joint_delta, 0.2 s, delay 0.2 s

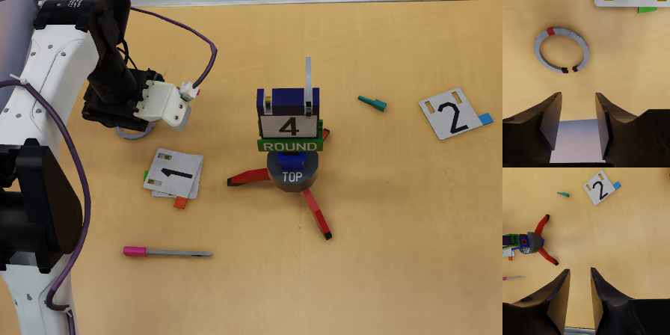R joints 0 67 85 -57 -8 24, 298 -260 312, 75 15 -64, -15 -91 -39, 24. L joints -2 131 120 -76 2 101, 468 322 78, 5 -2 -100, -97 22 -5, 39. Camera 2 -2 854, 43 12 -90, 6 -99 -10

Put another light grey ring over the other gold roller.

R500500500500500500501 L495521503489490508501
